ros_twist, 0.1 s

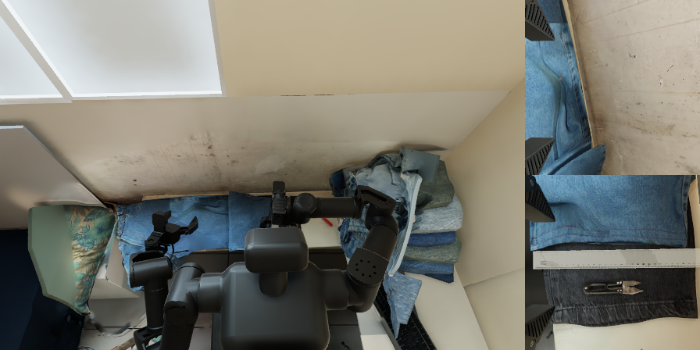R 307 -55 104, -1 1 -100, -10 -100 -1, 97. L 381 344 141, 80 -21 -57, -26 -97 1, 108. Camera -134 41 1251, 53 -3 -84, -4 -100 1

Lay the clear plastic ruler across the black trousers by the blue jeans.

right_twist: {linear: {x: 0.012, y: -0.021, z: -0.010}, angular: {x: -0.01, y: 0.03, z: -0.03}}
right_gripper: {position: 0.107}
left_twist: {linear: {x: 0.000, y: 0.000, z: 0.000}, angular: {x: 0.00, y: 0.00, z: 0.00}}
left_gripper: {position: 0.108}
